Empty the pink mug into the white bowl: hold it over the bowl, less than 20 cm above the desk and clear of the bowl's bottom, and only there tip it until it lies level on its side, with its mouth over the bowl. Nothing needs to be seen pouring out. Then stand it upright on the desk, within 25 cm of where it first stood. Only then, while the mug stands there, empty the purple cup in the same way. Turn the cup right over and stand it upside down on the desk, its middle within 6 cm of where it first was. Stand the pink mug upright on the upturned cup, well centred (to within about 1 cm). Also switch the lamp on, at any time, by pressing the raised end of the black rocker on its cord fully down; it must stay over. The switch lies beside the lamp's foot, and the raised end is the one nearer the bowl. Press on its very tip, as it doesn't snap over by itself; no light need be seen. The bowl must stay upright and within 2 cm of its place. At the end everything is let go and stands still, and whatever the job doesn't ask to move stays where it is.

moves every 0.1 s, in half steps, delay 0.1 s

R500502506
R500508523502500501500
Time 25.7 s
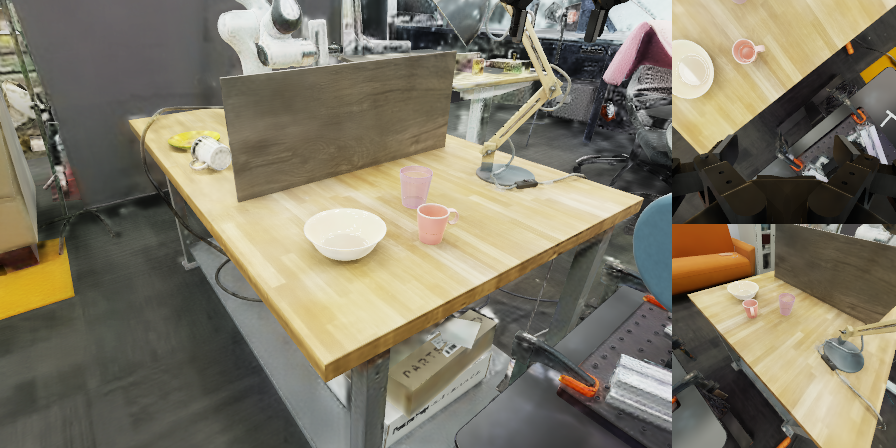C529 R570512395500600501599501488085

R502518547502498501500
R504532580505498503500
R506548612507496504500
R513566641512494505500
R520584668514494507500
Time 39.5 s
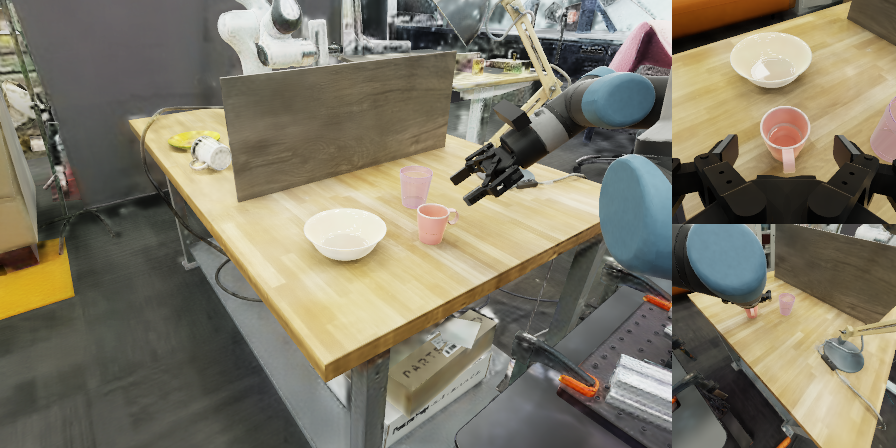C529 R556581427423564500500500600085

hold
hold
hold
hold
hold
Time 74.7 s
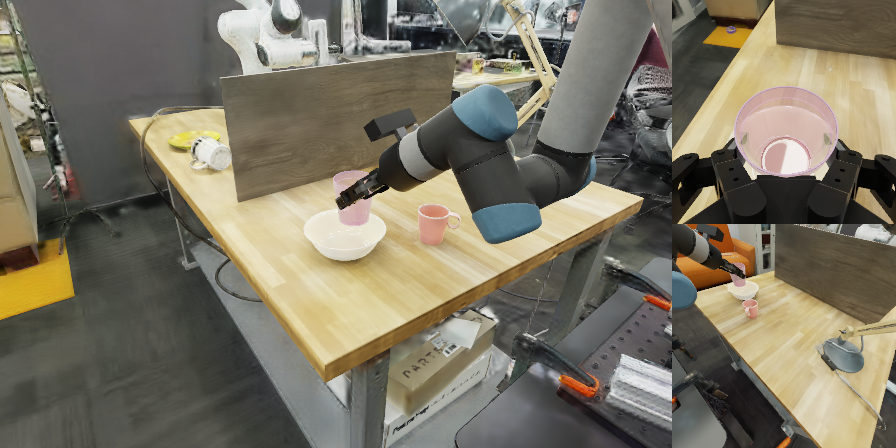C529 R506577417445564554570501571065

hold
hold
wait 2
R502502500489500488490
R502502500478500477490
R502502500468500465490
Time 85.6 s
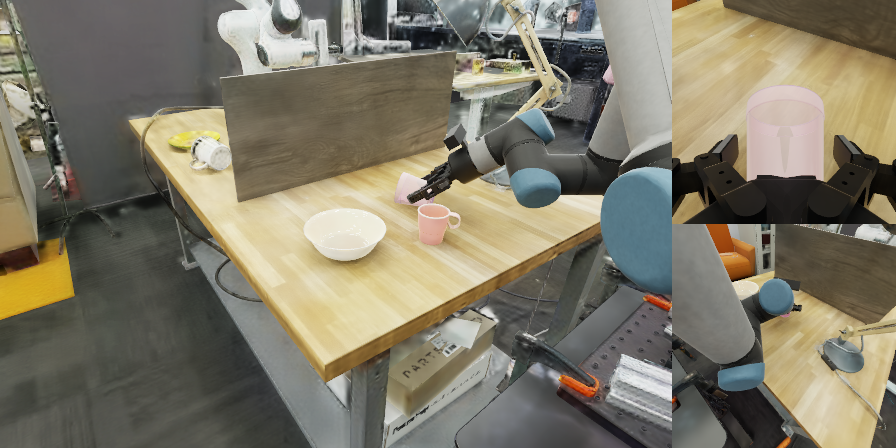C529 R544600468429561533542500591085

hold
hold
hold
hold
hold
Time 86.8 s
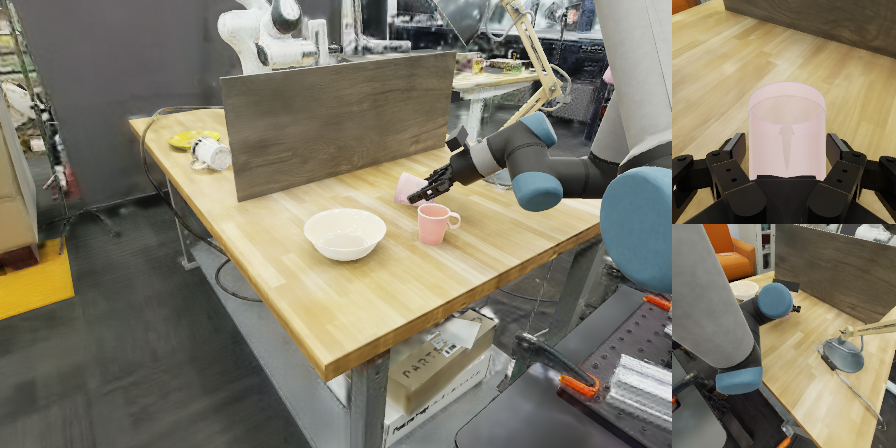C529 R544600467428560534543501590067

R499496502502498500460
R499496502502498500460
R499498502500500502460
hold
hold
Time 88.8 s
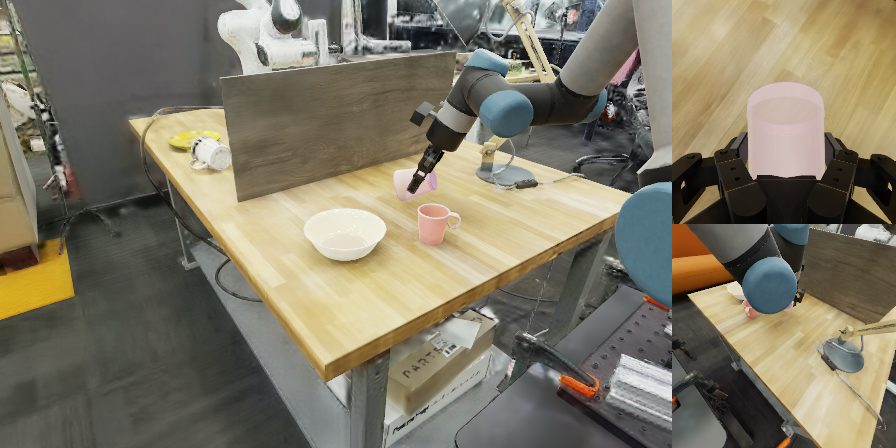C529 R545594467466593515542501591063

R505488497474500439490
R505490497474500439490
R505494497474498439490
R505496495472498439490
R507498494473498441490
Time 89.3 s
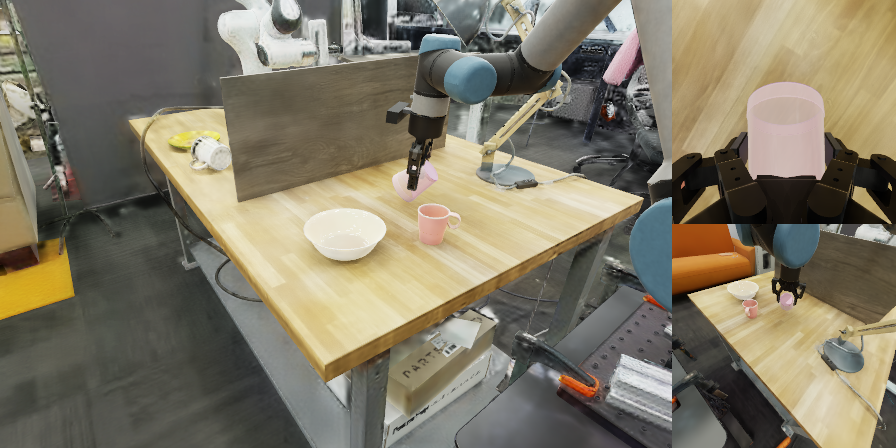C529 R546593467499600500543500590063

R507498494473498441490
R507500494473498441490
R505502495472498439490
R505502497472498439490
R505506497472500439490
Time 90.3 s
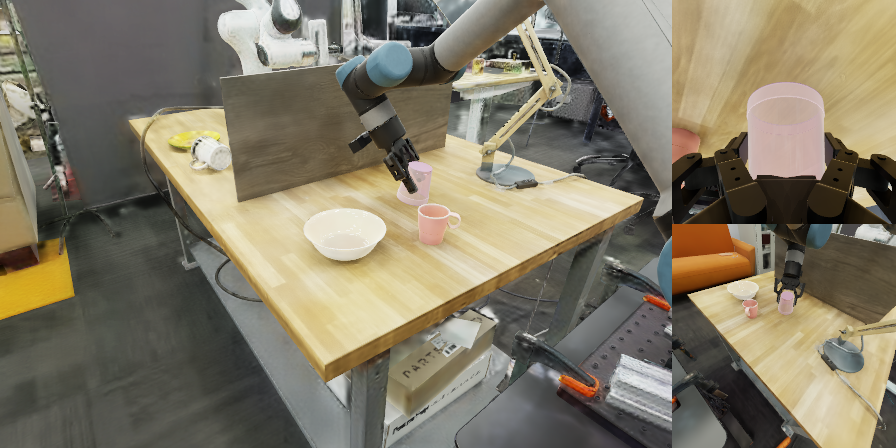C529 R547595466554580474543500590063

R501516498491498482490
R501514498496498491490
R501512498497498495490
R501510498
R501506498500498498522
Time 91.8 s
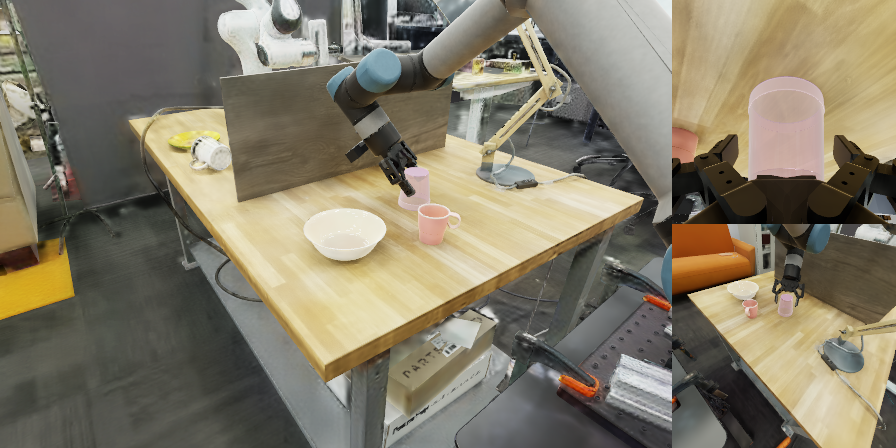C529 R547595466556579474542500591085

R499458502518500539500
R497454503519500541500
R499452502519500543500
R499456502518500539500
R499454502519500541500
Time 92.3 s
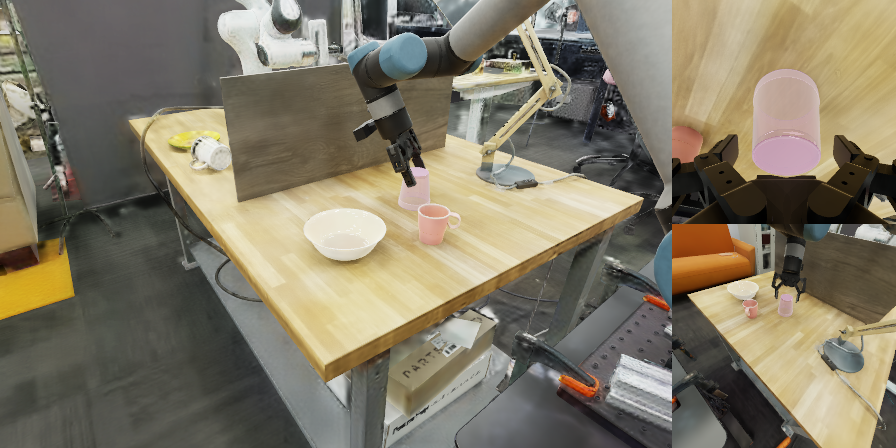C529 R547590466538591482542500591085

R496452501521500542500
R498456500518500539500
R498464500514500530500
R500474500509500518500
R500482500505500511500
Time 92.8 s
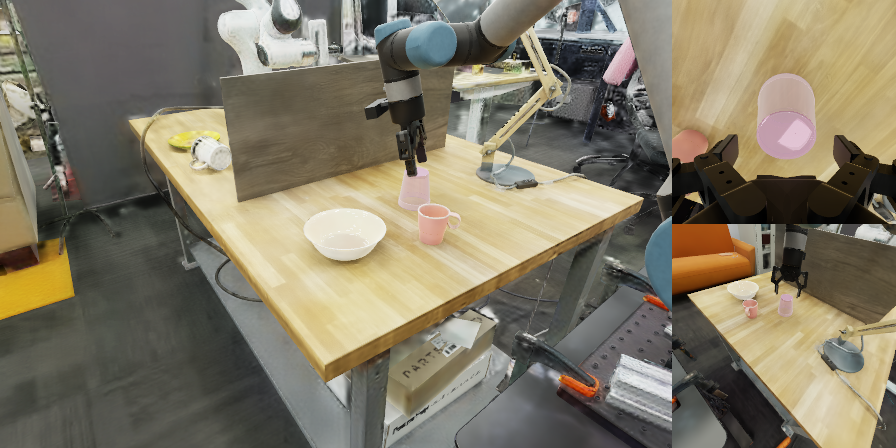C529 R546585467522597489542500591085

R500488500503500505500
R500492500
R500492500
R500494502
R500496502
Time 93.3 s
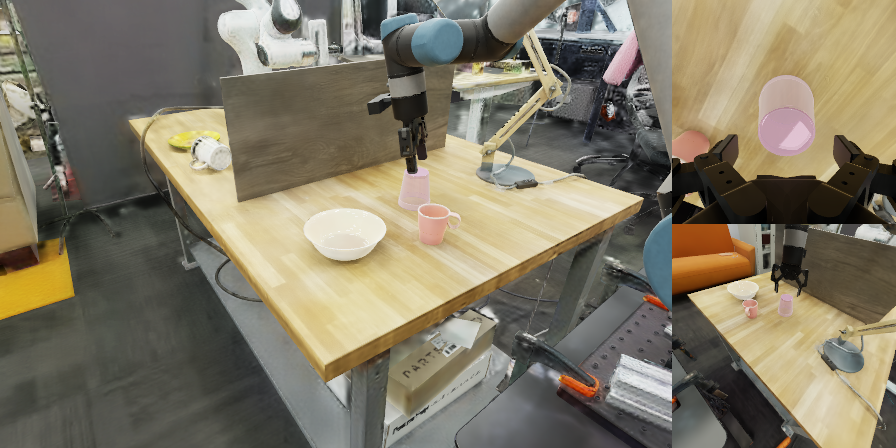C529 R546583467519598491542500591085

hold
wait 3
R502500491500500502500
R503500470502500510500
R507500436506502517500
R509498399511502528500
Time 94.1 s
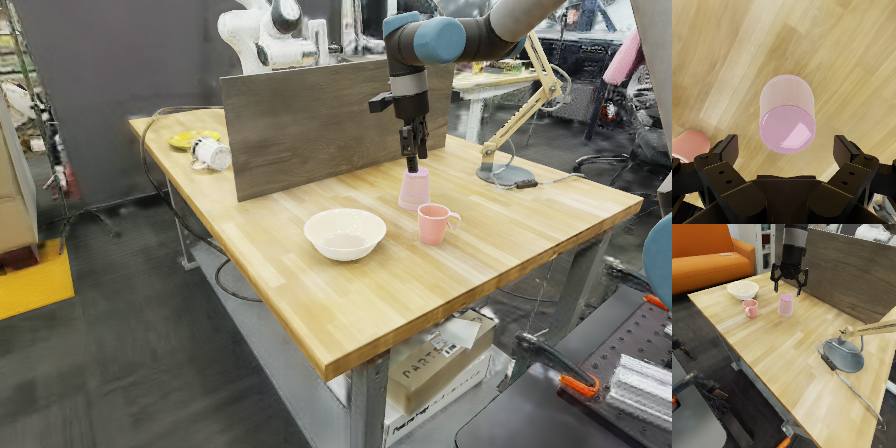C529 R546583465517598492542500591085

R511496363515502535500
R511496334519500543500
R511494316522500544500
R510494314522498544500
R508494329520498538500
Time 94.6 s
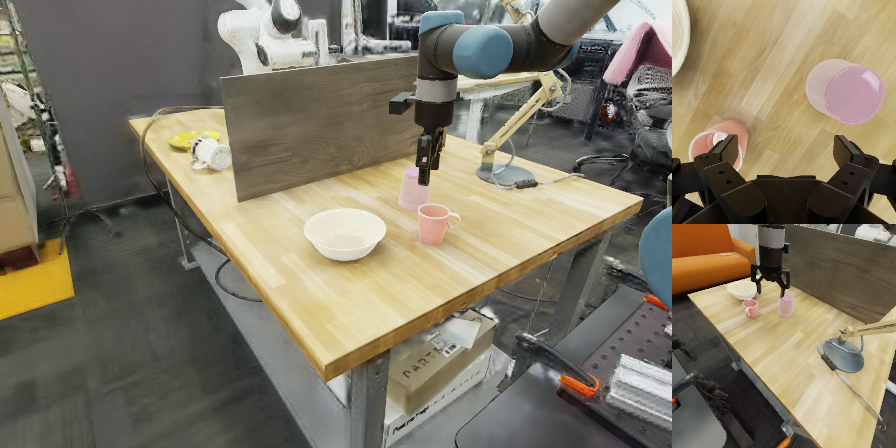C529 R548582445499600499543501590085

R506494362516498529500
R503496406511498520500
R502498444505500511500
R501500471503500505500
R500500485
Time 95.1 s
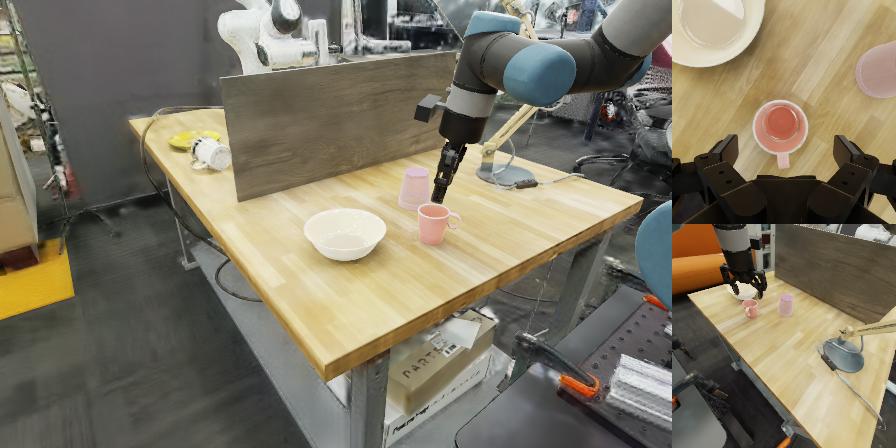C529 R549581427485599507542500591085

R500500494
hold
hold
hold
hold
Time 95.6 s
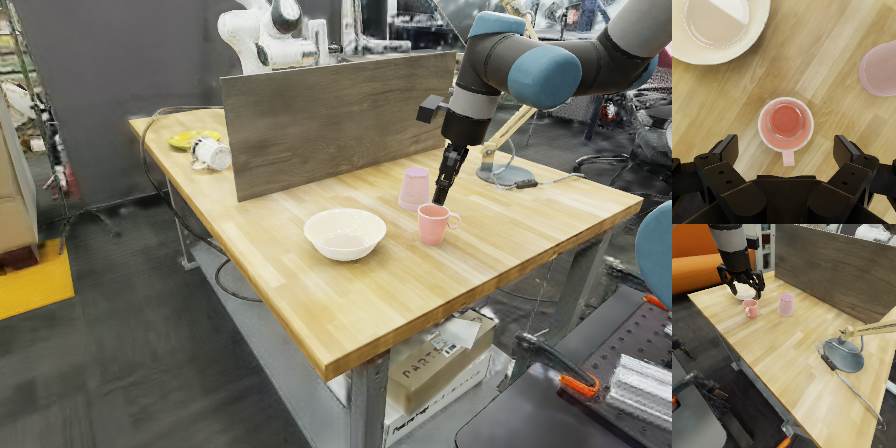C529 R549581425484598508542500591085

hold
R497512503
R495524503
R493536504
R493542504
R492546502
R494550501
R494552501
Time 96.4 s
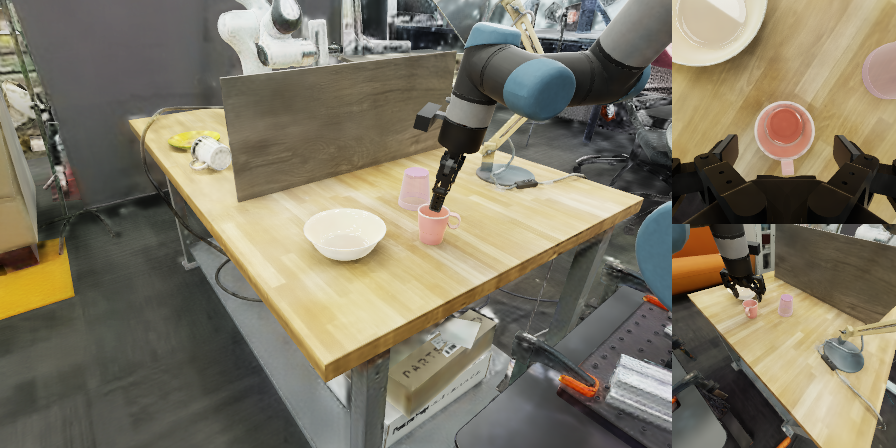C529 R548586426484598508542499591085

R494548500
R494548500
R494548500
R494550500
R494546500
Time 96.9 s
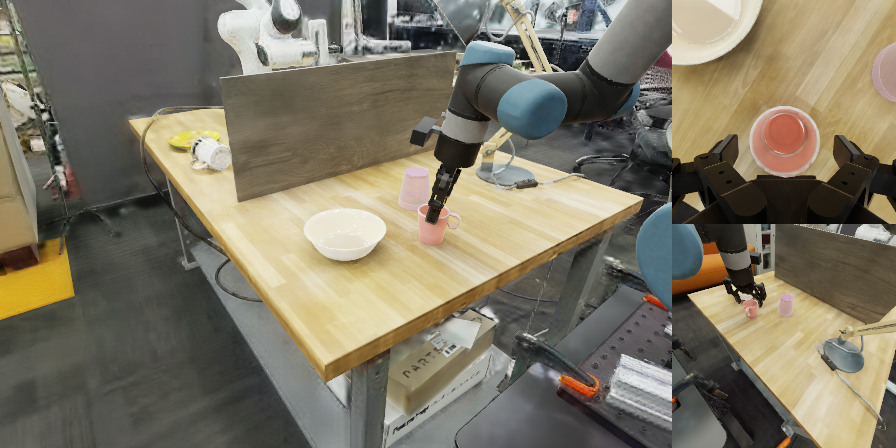C529 R547592427484598508542499591085

R496540499
R498528499498500500460
R498518499498500500460
R500512498498500500460
R500508498
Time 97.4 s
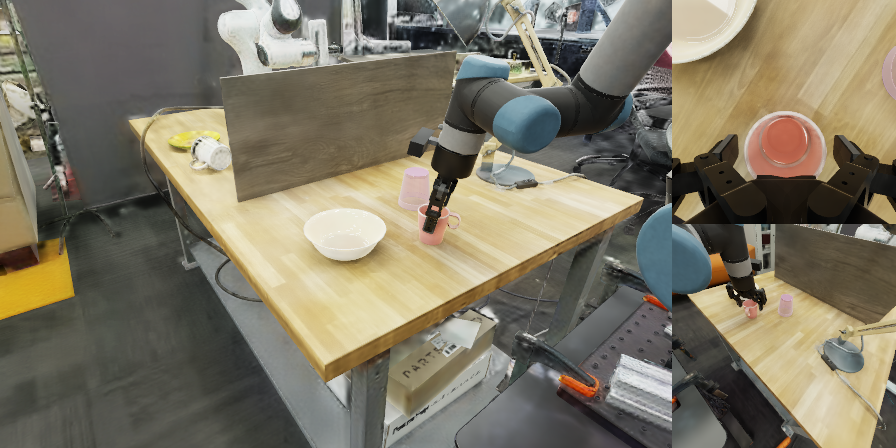C529 R546597427484598508542500591072

R500506500500500498460
R500504500500500498460
R500504500500500500460
R500502502500500500460
R500490500500500500460
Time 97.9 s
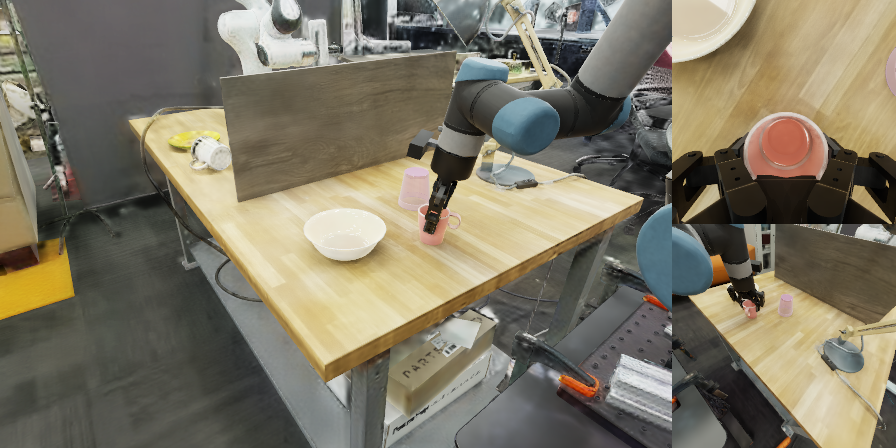C529 R546598427484598507542500591055

R500476500
R500466500
R500454502
R500456502
R500454506
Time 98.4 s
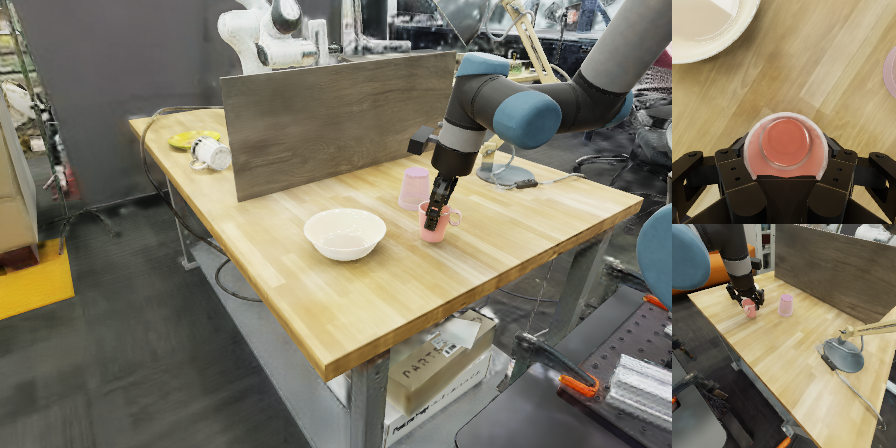C529 R546595426484599507542501591054

R500452508
R499448511
R499446513
R499454513
R500454515
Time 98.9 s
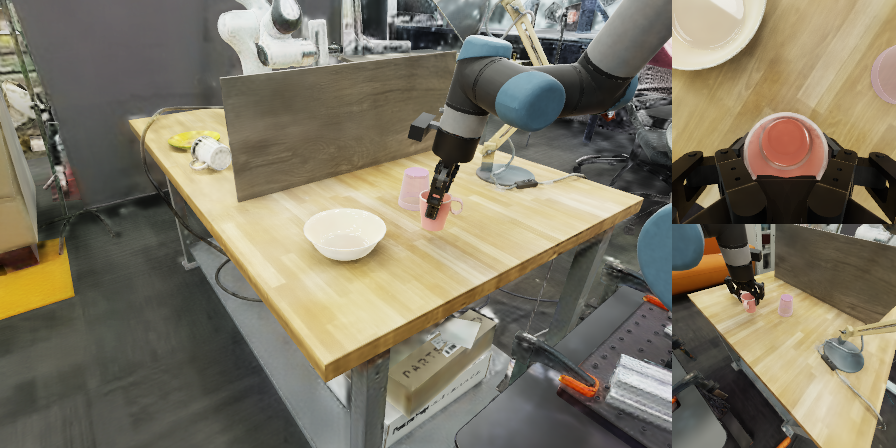C529 R546588427484599507542501591054

R501454518
R500452523
R500450525
R500456523
R500454523
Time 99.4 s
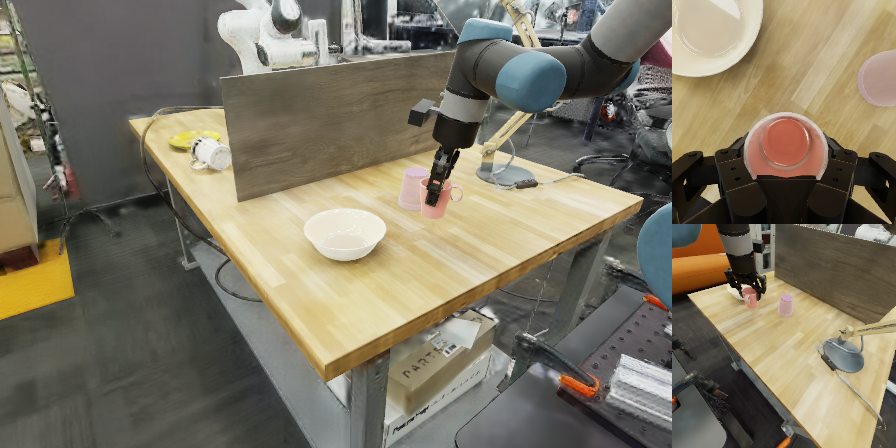C529 R546583429484599507542501591054

R500454525
R501452527
R499450527
R500456525
R499466519
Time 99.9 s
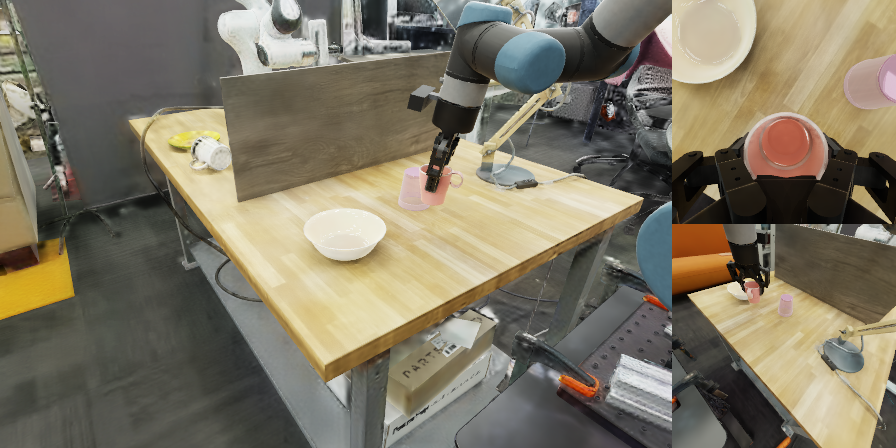C529 R546578432484599507542501591054

R499476513
R500482508
R500486506
R499488504
R501490504
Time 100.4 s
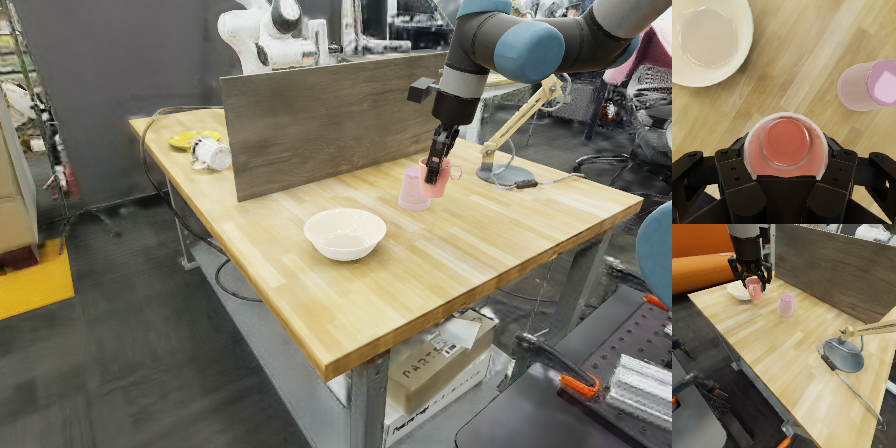C529 R546575434484599507542501591054

R500494502
hold
hold
hold
hold
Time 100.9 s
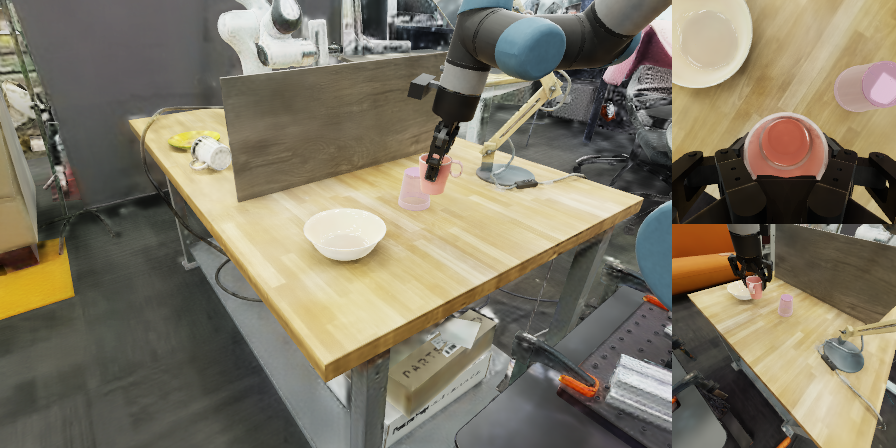C529 R546574434484598507542500591054

hold
R498498533
R495492594
R495490625
R495492611
R497496579
R499500544
R499504521
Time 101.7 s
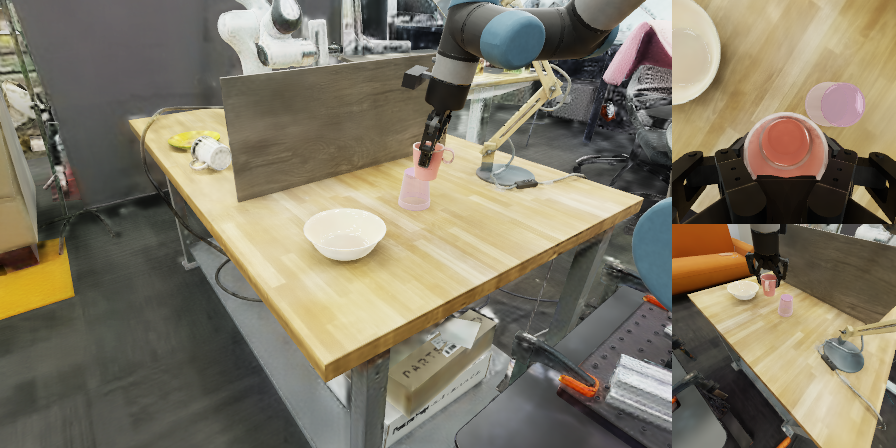C529 R545572449484598508542500591054

R500504508
R500504498
R500502494
R500502492
R500500492
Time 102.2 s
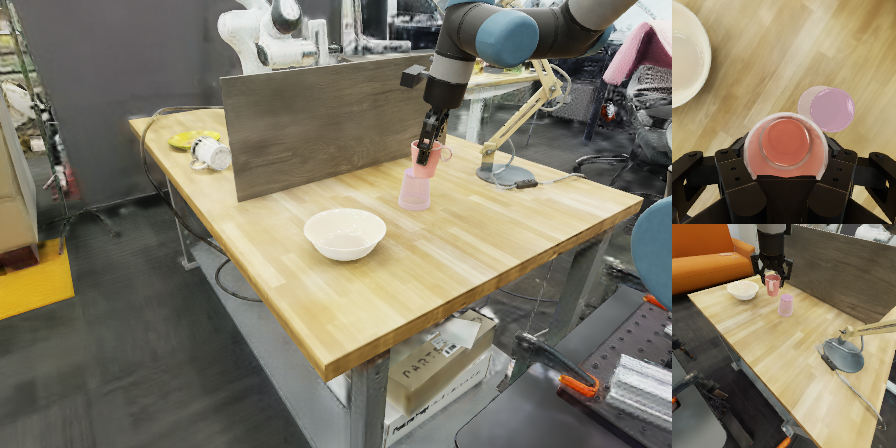C529 R545572451484598507542500591054

R500500492
R500500494
R499498496
hold
hold
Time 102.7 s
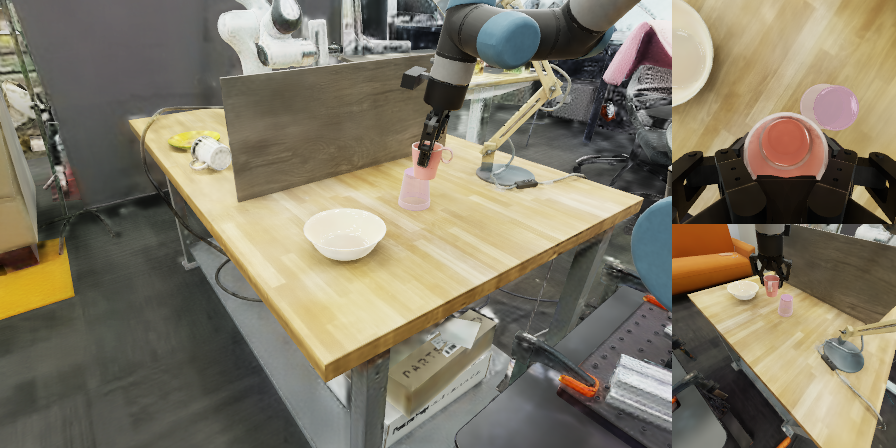C529 R546573450484598507542500591054

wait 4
R500500515
R498500525
R499502537
R499504537
R500506541
R501506543
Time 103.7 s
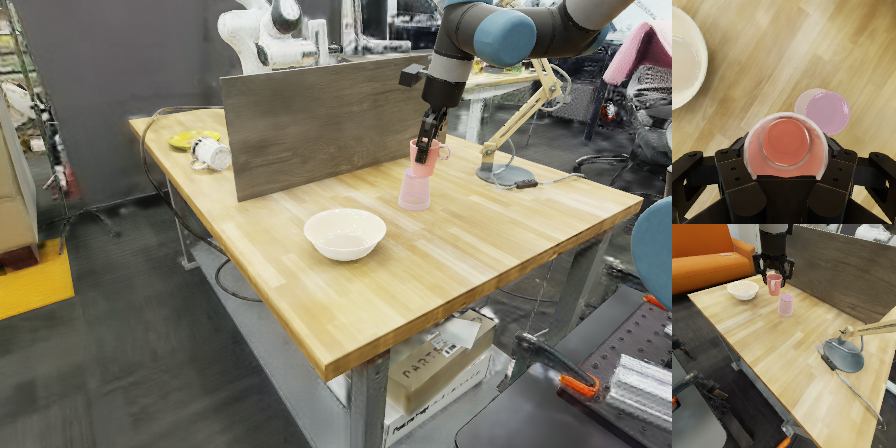C529 R545572453484598508542500591054

R500506548
R501506543
R501508543
R501508545
R500508548
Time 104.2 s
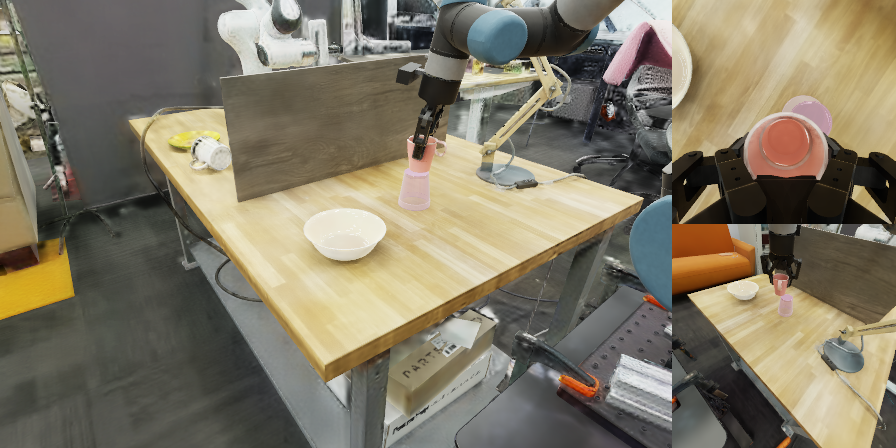C529 R545572460484598508542500591054

R501508543
R500514539
R501520537
R501522527
R503524518
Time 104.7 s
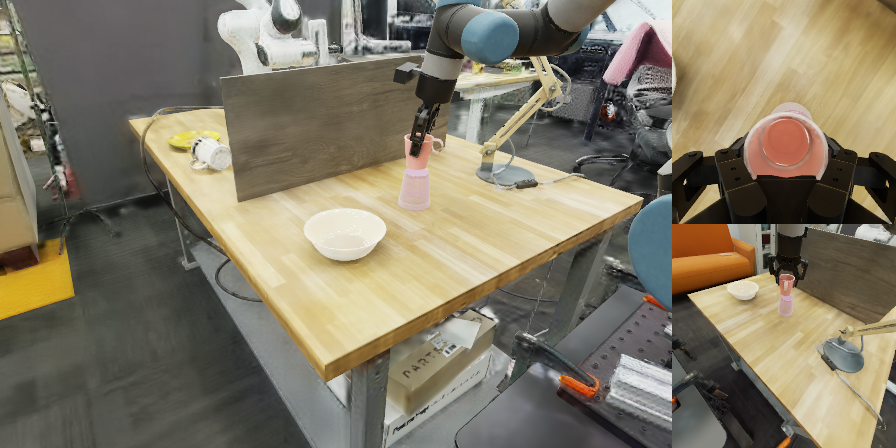C529 R544573466484598508542500591054

R503520512
R502518508
R503516505
R503514503
R503510503
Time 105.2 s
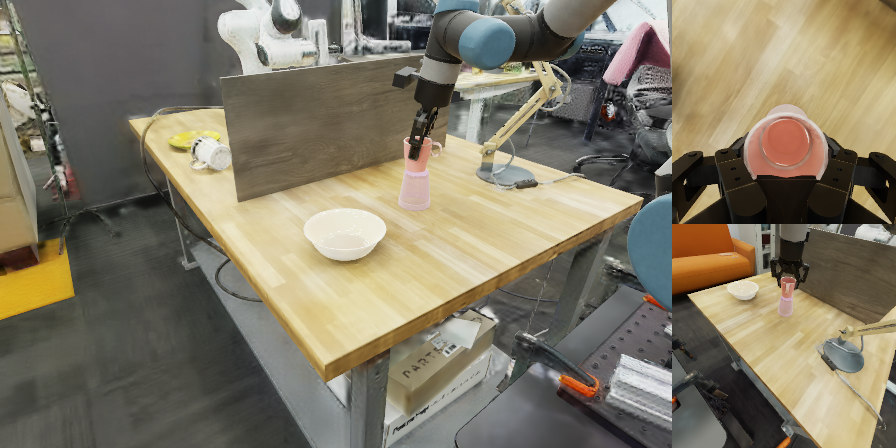C529 R544576467484598508542500591054

R503510503
R502508501500500500530
R502508501500500500530
R502506501500500500530
R502504500498500500530
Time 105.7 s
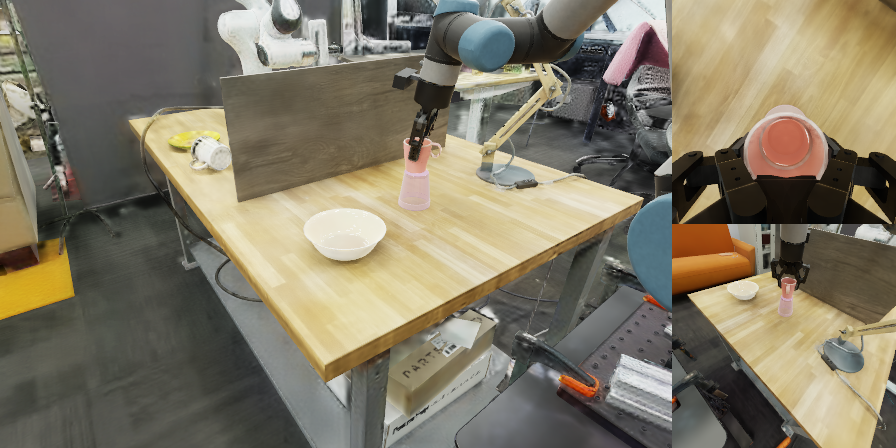C529 R544576468484598508542500591057

R502502500498500500526
R501502498498500500511
R501488498
R503474497
R504462499
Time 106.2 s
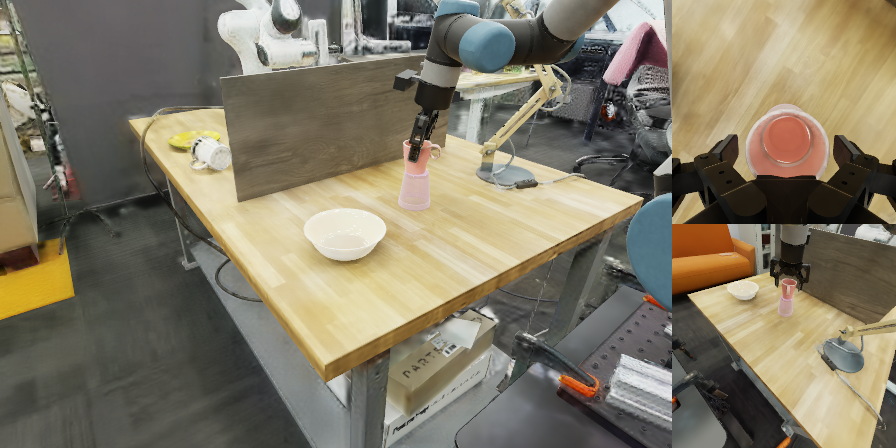C529 R545577467484598507542501591085

R504458499
R504452501
R506450500
R506446500
R506450500
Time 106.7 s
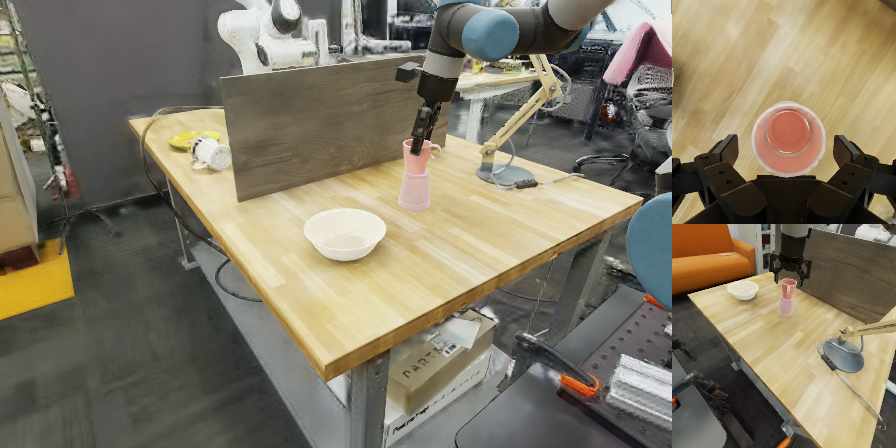C529 R546572467484599506542501591085

R506448500
R506446500
R506444500
R504448501
R502460501
